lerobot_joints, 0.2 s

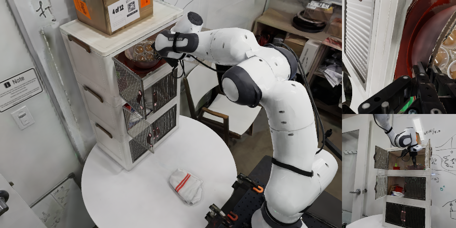R joints -8 31 -9 -89 30 154 40, 803 -216 622, 59 -1 -80, 79 22 58, 9. Camera 5 539 1357, 48 -50 -72, -72 -69 0
{"j1.pos": -8.3, "j2.pos": 30.7, "j3.pos": -8.9, "j4.pos": -89.0, "j5.pos": 30.1, "j6.pos": 153.7, "j7.pos": 39.5, "grip.pos": 10}

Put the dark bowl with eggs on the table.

{"j1.pos": -7.5, "j2.pos": 24.5, "j3.pos": -10.4, "j4.pos": -93.5, "j5.pos": 28.3, "j6.pos": 151.4, "j7.pos": 40.1, "grip.pos": 0}
